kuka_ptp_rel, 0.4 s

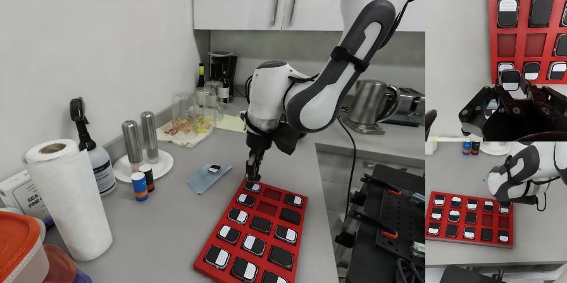R joints 5 23 10 -135 -18 159 19, 488 152 75, 4 -1 -100, -22 97 -2, 41. Camera 248 645 483, 56 -67 -48, -76 -65 2

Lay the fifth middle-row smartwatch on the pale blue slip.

PTP_REL {A1 0.88, A2 6.35, A3 0.41, A4 11.62, A5 -0.06, A6 -5.62, A7 -0.27}
GRIP(0.5)
